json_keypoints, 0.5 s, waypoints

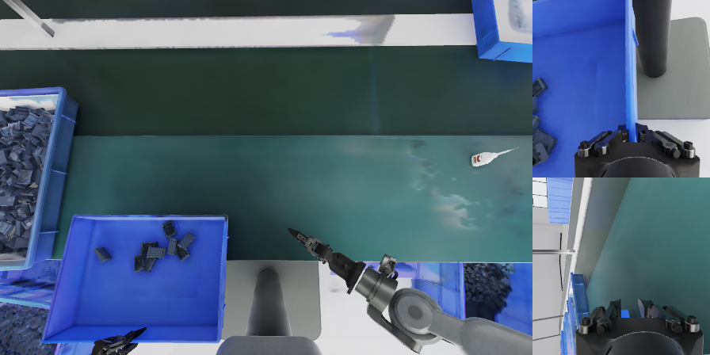R 274 -63 109, 52 75 -41, -23 -33 -91, 28. L 12 338 70, 18 -33 -93, -98 0 -19, 11. Camera 290 3 710, 22 1 -97, 0 -100 -1
{"right": {"points": [211.5, -153.7, 157.3, 279.2, -55.4, 130.3, 268.1, -71.2, 86.9]}, "left": {"points": [-10.3, 377.7, 181.4, -3.6, 337.8, 67.4, 26.9, 337.9, 73.4]}}

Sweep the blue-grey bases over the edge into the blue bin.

{"right": {"points": [211.2, -160.9, 159.1, 279.6, -63.4, 131.8, 268.7, -78.7, 89.4]}, "left": {"points": [117.7, 364.2, 186.1, 131.5, 323.9, 73.5, 151.1, 323.8, 77.7]}}
